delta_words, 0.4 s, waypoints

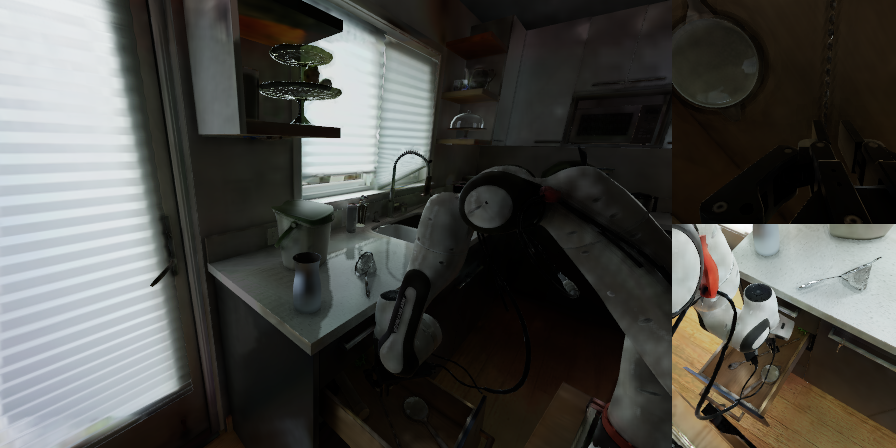R 161 726 654, 0 100 4, -98 1 -20, 17. Camera 466, 1 28 96, 100 -2 0

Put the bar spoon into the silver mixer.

R left 2 down 40 near 1 ccw 1 close 1
